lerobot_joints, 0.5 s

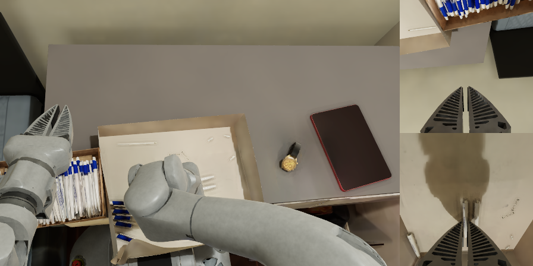R joints 11 2 -132 -72 45 -61 47, 533 -129 22, 10 -37 -92, 99 10 7, 8. L joints 8 68 95 -123 82 -9 -47, 684 169 227, 85 -14 -50, 15 99 -1, 10. Camera 372 27 881, 34 -19 -92, -14 -98 15
{"right_j1.pos": 10.5, "right_j2.pos": 1.7, "right_j3.pos": -132.2, "right_j4.pos": -72.3, "right_j5.pos": 44.7, "right_j6.pos": -60.7, "right_j7.pos": 46.8, "right_grip.pos": 7, "left_j1.pos": 8.3, "left_j2.pos": 68.4, "left_j3.pos": 94.6, "left_j4.pos": -123.1, "left_j5.pos": 81.7, "left_j6.pos": -8.6, "left_j7.pos": -46.8, "left_grip.pos": 8}

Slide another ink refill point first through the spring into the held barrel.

{"right_j1.pos": 10.3, "right_j2.pos": 1.6, "right_j3.pos": -132.4, "right_j4.pos": -72.4, "right_j5.pos": 44.4, "right_j6.pos": -60.4, "right_j7.pos": 46.5, "right_grip.pos": 18, "left_j1.pos": 7.1, "left_j2.pos": 66.7, "left_j3.pos": 94.3, "left_j4.pos": -121.1, "left_j5.pos": 78.8, "left_j6.pos": -11.1, "left_j7.pos": -47.7, "left_grip.pos": 10}
